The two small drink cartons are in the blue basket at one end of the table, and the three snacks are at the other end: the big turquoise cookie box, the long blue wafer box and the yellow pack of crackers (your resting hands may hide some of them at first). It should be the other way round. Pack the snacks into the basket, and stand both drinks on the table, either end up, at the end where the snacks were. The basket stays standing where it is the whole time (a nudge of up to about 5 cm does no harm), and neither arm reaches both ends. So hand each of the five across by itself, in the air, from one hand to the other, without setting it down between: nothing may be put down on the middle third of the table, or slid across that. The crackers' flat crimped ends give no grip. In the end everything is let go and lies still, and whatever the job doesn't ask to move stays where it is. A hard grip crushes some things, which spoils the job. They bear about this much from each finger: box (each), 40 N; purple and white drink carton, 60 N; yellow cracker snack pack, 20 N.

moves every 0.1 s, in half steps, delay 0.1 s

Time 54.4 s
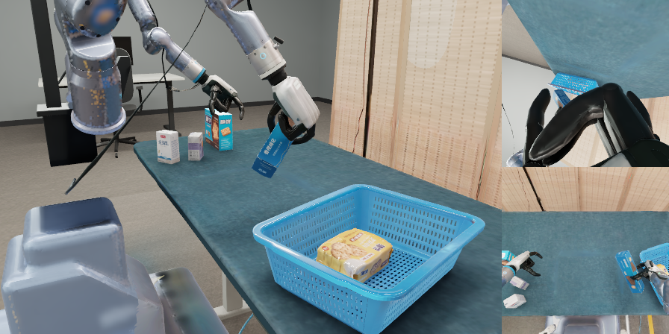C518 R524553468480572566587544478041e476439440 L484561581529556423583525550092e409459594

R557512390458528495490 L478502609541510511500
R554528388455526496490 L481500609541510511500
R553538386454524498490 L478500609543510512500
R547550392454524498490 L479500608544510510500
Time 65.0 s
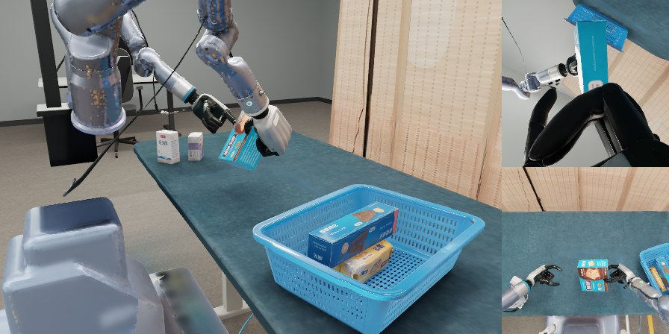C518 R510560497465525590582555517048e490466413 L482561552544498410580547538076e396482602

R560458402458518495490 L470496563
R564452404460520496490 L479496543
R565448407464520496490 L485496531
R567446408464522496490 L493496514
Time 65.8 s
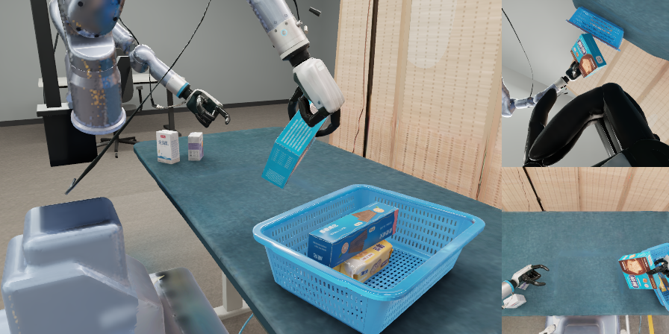C518 R534544454486576563583544466048e475438430 L476560564544499410580547538076e380483601

R553460399457518497490
R554464397457520497490
R554468397455518496490
R555482391454518498490
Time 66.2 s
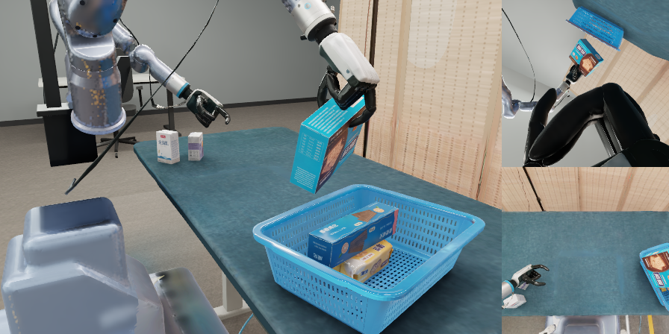C518 R545536434495592539578528444049e479441434 L476560564544499410580547538076e380483601

R554492388454518498490
R548522395459516498490
R545548402463514498490
R531584422475510501490
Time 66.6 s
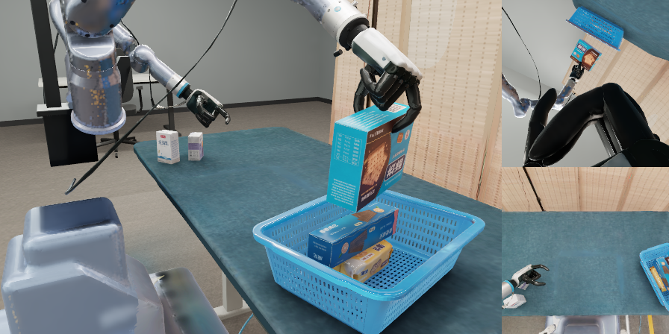C518 R557537414500599511571508430049e489453441 L476560564544499410580547538076e380483601

R522602440484506501490
R512610461490502502490
R508608475493500501490
R503588484
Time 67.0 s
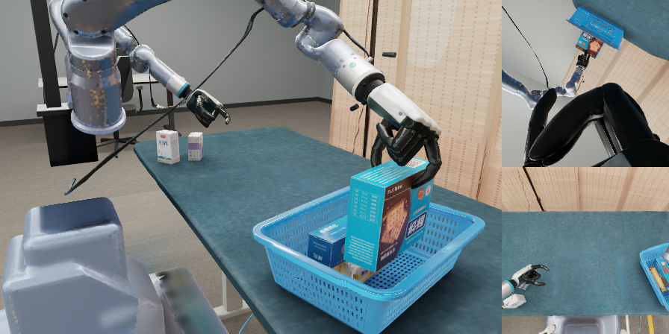C518 R562557404501600501568500427049e498471444 L476560564544499410580547538077e380483601

R499568488
R502544492
R501534494
R503522495
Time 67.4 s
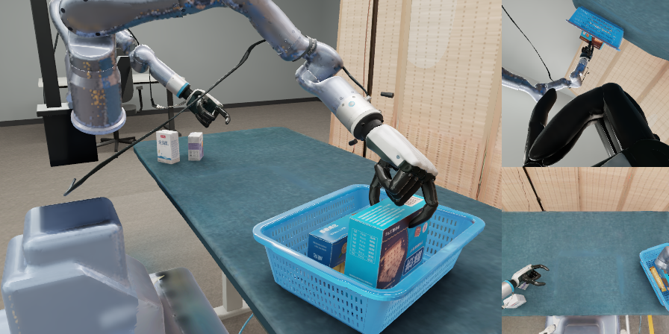C518 R562571402500600501569501427049e501483444 L476560564544499410580547538077e380483601

R503518495
R502508496
R500502496
hold
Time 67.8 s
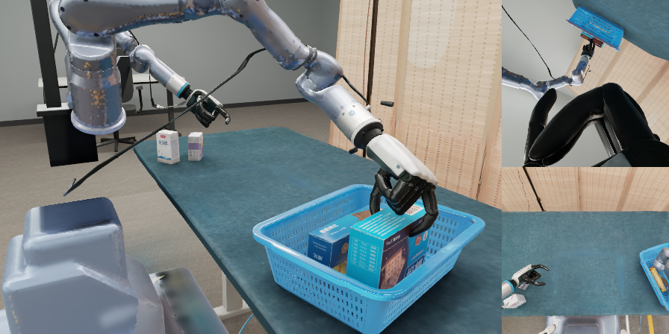C518 R562574402500600500569500427049e501486444 L476560564544499410580547538077e380483601

hold
R499500497500502500540
R499500497500502500540
R499500497500500500529
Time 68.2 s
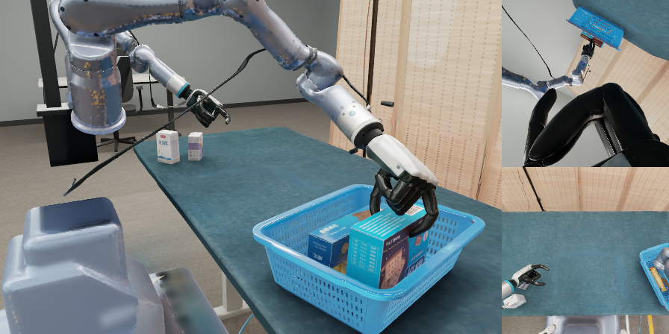C518 R562574402500600500568500427061e501486444 L476560564544499410580547538077e380483601

R500500500500500500507
hold
hold
hold
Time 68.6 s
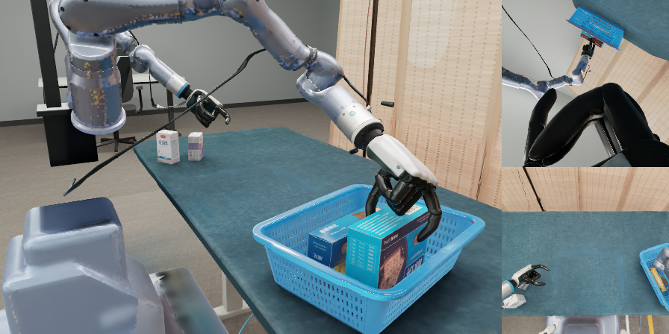C518 R562574402500600500568500427075e501486444 L476560564544499410580547538077e380483601

R500486500
R500472500
R502444501
R503426504
